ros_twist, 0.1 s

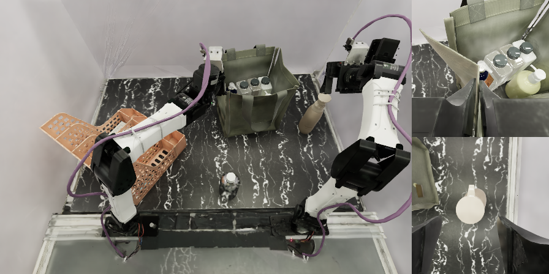R 420 -434 261, 71 1 -70, 1 -100 0, 73. L 450 -34 285, 91 -34 -23, -31 -94 16, 3. Camera -125 10 846, 51 2 -86, 0 -100 -2

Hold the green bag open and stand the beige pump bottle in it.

right_twist: {linear: {x: 0.008, y: 0.003, z: -0.029}, angular: {x: -0.01, y: 0.05, z: 0.03}}
right_gripper: {position: 0.073}
left_twist: {linear: {x: 0.002, y: 0.014, z: 0.000}, angular: {x: 0.00, y: 0.00, z: 0.00}}
left_gripper: {position: 0.000}
